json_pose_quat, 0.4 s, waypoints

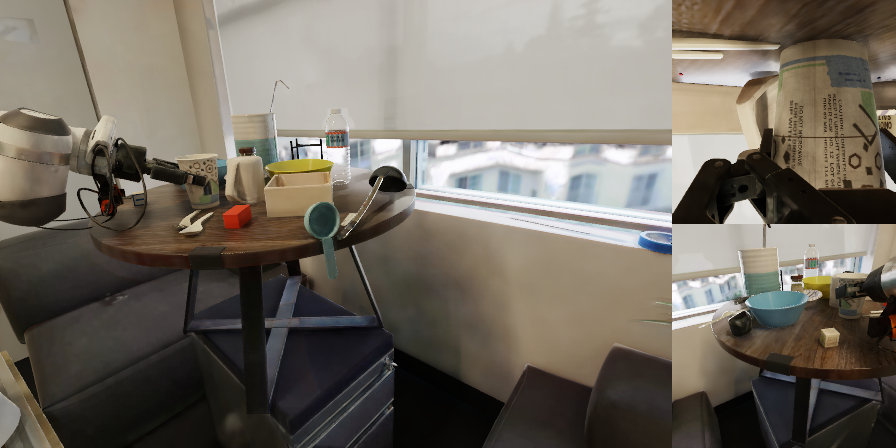R 475 74 65, 84 -40 -38, 43 90 1, 75. Camera 70 -618 206, 74 58 -34, 60 -80 -5
{"arm": {"position": [0.475, 0.074, 0.065], "rotation": [0.545, 0.185, 0.808, -0.121], "gripper": 0.075}}

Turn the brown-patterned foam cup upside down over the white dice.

{"arm": {"position": [0.468, 0.103, 0.110], "rotation": [0.547, 0.131, 0.812, -0.154], "gripper": 0.076}}
